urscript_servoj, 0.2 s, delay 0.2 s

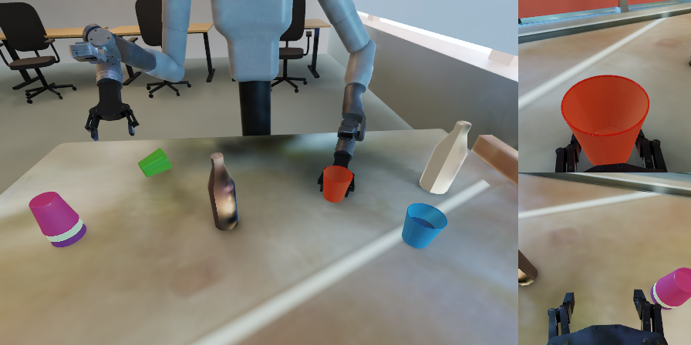R joints -6 17 24 -116 -10 55 48, 463 -344 236, 80 19 -57, 24 -97 2, 72. L joints 2 38 37 -73 -36 -24 -3, 465 212 25, 89 -40 -23, -41 -91 0, 64. Camera 1013 -12 514, -80 1 -60, 4 100 -3
servoj([-0.1093, 0.2918, 0.4153, -2.0331, -0.1676, 0.9534, 0.8386]) # right
rq_move(0) # right
servoj([0.0373, 0.6623, 0.6477, -1.2678, -0.6313, -0.4267, -0.0604]) # left
rq_move(31) # left

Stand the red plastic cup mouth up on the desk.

servoj([-0.1284, 0.3264, 0.4029, -2.0378, -0.1818, 0.9336, 0.8525]) # right
servoj([0.0361, 0.6597, 0.6497, -1.2682, -0.6289, -0.4272, -0.0608]) # left
rq_move(0) # left
